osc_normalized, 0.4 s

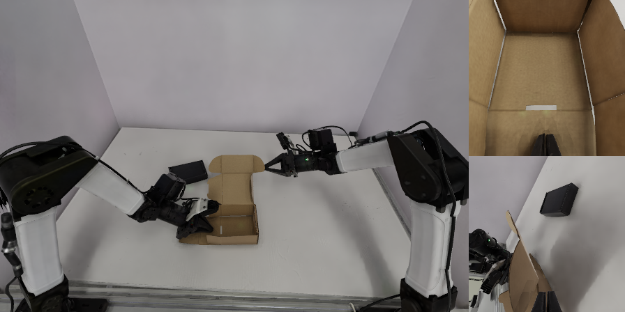R 403 -100 127, 12 94 -33, 48 -35 -80, 0. L 242 79 15, 3 -78 -62, -100 -5 2, 0. Camera -172 1 675, 75 1 -66, 2 -100 1

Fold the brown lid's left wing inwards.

[-0.049, 0.080, 0.055, -0.001, 0.001, 0.001, 1.00, 0.000, 0.000, 0.000, 0.000, 0.000, 0.000, 1.00]
